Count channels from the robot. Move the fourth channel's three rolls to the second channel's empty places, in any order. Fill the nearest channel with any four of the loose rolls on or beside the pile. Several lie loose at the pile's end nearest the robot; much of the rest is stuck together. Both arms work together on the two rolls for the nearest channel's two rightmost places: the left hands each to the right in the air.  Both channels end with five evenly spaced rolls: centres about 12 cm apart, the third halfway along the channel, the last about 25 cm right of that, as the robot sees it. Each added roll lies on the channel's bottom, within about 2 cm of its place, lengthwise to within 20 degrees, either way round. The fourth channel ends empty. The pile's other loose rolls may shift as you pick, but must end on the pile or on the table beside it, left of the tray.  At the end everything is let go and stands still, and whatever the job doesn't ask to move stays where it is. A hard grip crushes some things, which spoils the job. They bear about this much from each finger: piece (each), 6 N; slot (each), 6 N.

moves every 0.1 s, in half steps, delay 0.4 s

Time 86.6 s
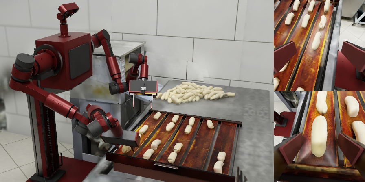C520 R488695582518578560596499472068e446661606 L508678659494573432400500509092e482680755

Re507490506 Le500502500
R500458500
R500458500
R502482499
hold
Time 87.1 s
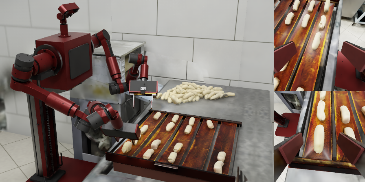C520 R488687582518578560596500472069e448657604 L508678659494573432400500509092e482681755

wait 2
L510500498498498501500e501500502
L544502497498492501500e507494502
L587506494496486501500e518486502
L628506496492480501500e525480504
L660508505488476502500e529474504
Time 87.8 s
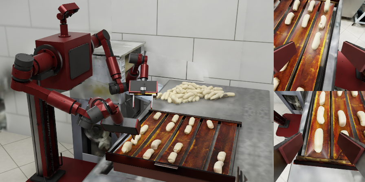C520 R489681582518578560596499473069e449654605 L509678659494573432400500508092e483680755

L681512517487472505500e533468503
L691516528485468506500e537462501
L689520539482466504500e536460504
L677524548482466504500e535458502
L659528550483468506500e532456501
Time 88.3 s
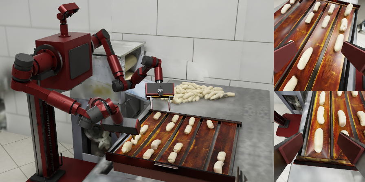C520 R489681582518578560596499473069e449654605 L539681659504568427400497492092e488676756

L634530547483472506500e530456500
L609530541483476506500e525460499
L584528531485478506500e521464499
L561522520487482505500e514472497
L538516512490488502500e510478498
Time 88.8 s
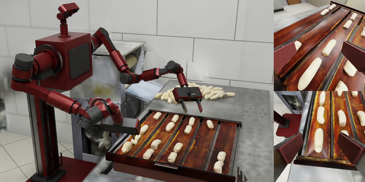C520 R489681582518578560596499473069e449654605 L585689670523557421407489465092e496666756

L521506505494494500500e506488498
L507502502e504494499
hold
hold
hold
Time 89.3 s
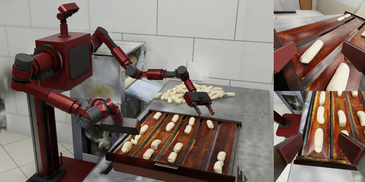C520 R489681582518578560596499473069e449654605 L602695676534549420414481452092e501658756

hold
L501514497501496496500e487512494
L504544492499486485500e458542484
L499568492496480478500e437564478
L492562496498484484500e443554485
L494530502500492494500e474524493
L498506501
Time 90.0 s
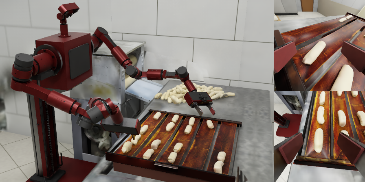C520 R489681582518578560596499473069e449654605 L604696676539547421416484449092e500659755

hold
hold
hold
L500502500
L500504500
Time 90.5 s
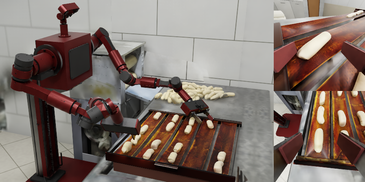C520 R489681582518578560596499473069e449654605 L603707676550542424419491442091e490668752

L500504500
L500504500
L500506500
L500504500
hold
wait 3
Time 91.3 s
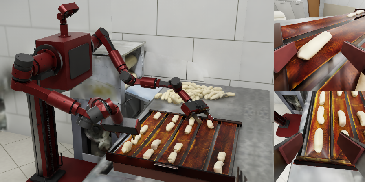C520 R489681582518578560596499473069e449654605 L603707676550542424419491442091e490668752

L494500496
L488500491
L481500488506500504500
L478500487509502507500
L481500488508502505500
L484498491508502505500
L481498490508502505500
L483496489508500505500
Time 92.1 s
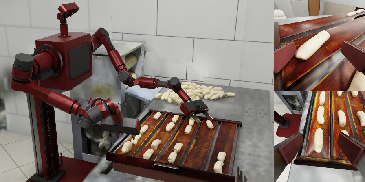C520 R489681582518578560596499473069e449654605 L602707675550544425420491441091e489668751

L486498492506500504500
L489498493505502502500
L487498494506502504500
L487498494506500504500
L489498493
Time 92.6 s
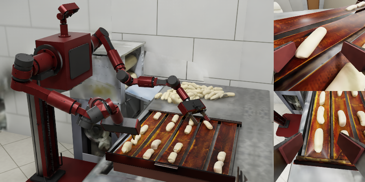C520 R489681582518578560596499473069e449654605 L597707672547552428420491441092e486666747

L491498493503502503500
L492500495505502502500
L501482502
L509468507
L508478505
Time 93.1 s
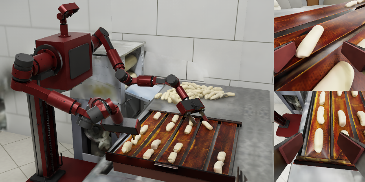C520 R489681582518578560596499473069e449654605 L594706671545557431420491441092e485664744

L503494501
hold
hold
hold
L502500495499504498500e508496505
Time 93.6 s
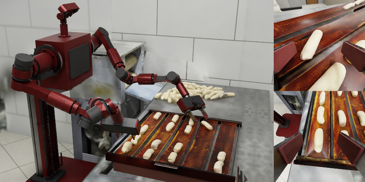C520 R489681582518578560596499473069e449654605 L594702671543558431419492442092e486662743

L507502485498514494500e528490518
L515506482498522490500e551482535
L524506489498524488500e566472546
L529508502497522491500e567468550
L529506515497516492500e558468547
L521502518498508494500e534480528
L510500509e510494509
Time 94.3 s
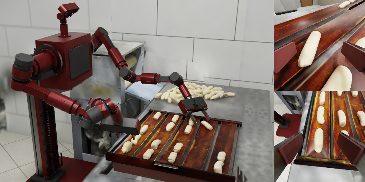C520 R489681582518578560596499473069e449654605 L595704668537556426412496452092e493660748

hold
hold
hold
hold
L500502500500500500460
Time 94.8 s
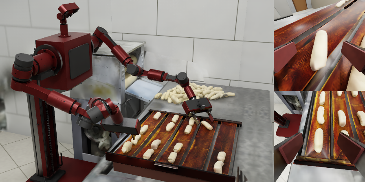C520 R489681582518578560596499473069e449654605 L600705670533553422408500461092e503654756

L500500500500500500460
L500500500500500500460
L500500500500500500472
L500500500500500500490
hold
hold
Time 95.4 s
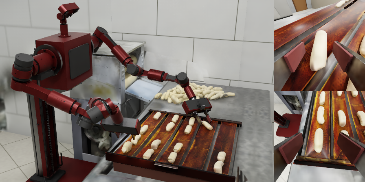C520 R489681582518578560596499473069e449654605 L600705670533553421408499461047e503654756

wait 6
L500454500
L500410500
L499440498
L499486498
hold
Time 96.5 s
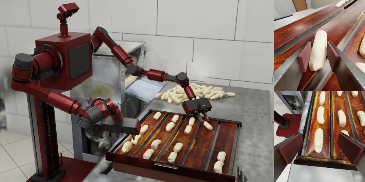C520 R489681582518578560596499473069e449654605 L600704670532553422408499461030e503654756

hold
hold
hold
L479502482500506500500e494508496
L418508440502524499500e482522492
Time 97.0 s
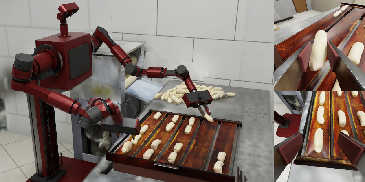C520 R489681582518578560596499473069e449654605 L600693669533552421408500462030e501654753

L342518394502548499500e469538486
L278520366498564501500e459544481
L251514372494568502500e454546480
L267506400494560502500e457540482
L343502443496540501500e470526488
L435502479498516501500e488510496
L489502498
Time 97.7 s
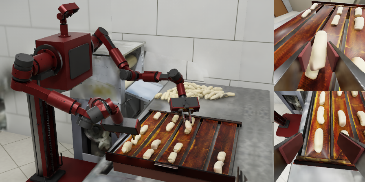C520 R489681582518578560596499473069e449654605 L564696647502552415400500498030e495661750

hold
hold
hold
L500514500e501500502
L502540499e501502504
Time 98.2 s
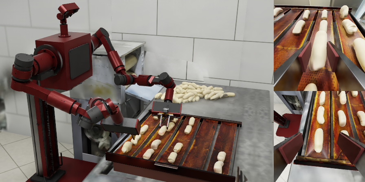C520 R489681582518578560596499473069e449654605 L536697636481550415402500522030e490666748

L502546499498500501500e501504504
L503522501e499504503
L500504500
hold
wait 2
L500498500500500500511
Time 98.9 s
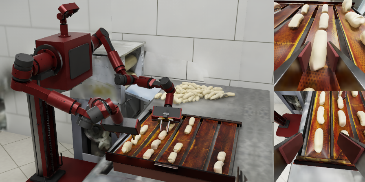C520 R489681582518578560596499473069e449654605 L537704636481549415402500522030e490666749

L500496500500500500511
L500484500
L500472500
L500458500
L500446500
L500466500
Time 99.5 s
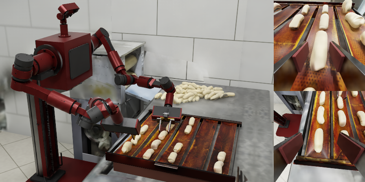C520 R489681582518578560596499473069e449654605 L537703636481549415402500522041e490666749

L500490500
hold
hold
hold
L505496502499498498500e498502501
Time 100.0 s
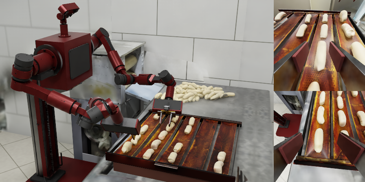C520 R489681582518578560596499473069e449654605 L538693637481548414402500522041e490665748

L522482513497496492500e496504499
L545468528494494485500e491506499
L567456548494492479500e489508500
L584450573495486474500e487510498
L601450601498480471500e482514498
L608462633502474471500e480514497
L610476666505466473500e475516496
